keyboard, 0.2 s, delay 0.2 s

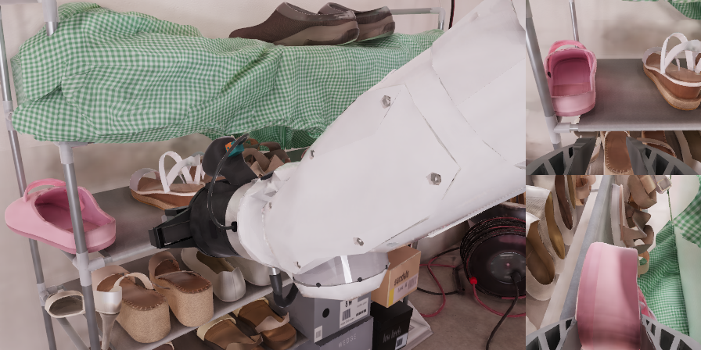R 284 242 933, -98 17 3, -17 -98 0, 30. L -98 209 490, -60 29 74, 78 0 63, 29. Camera 295, 0 29 96, 100 -1 0

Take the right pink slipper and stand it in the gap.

R> a1 x30 L> a11 f2 w9 q1
